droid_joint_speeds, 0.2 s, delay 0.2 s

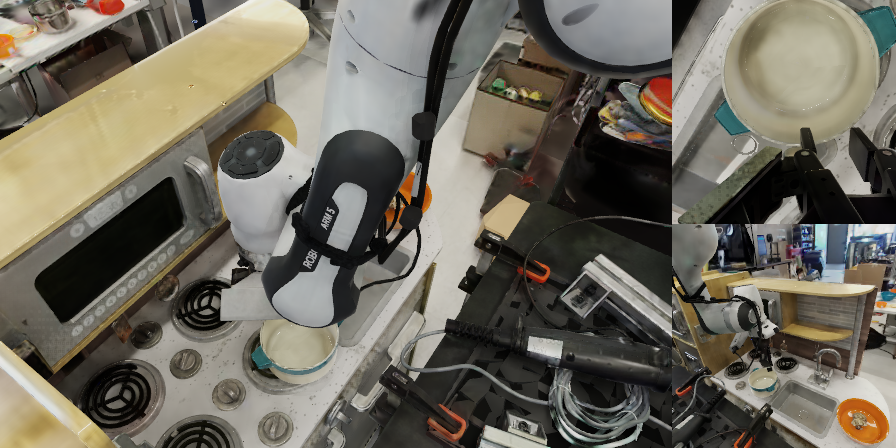R joints 18 51 -7 -113 -9 166 72, 579 88 186, 7 -12 -99, 77 64 -2, 32. Camera 236 403 867, 41 -53 -74, -79 -61 0

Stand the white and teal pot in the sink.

[0.23, 0.05, -0.11, 0.05, 0.20, -0.05, 0.09, 0.70]
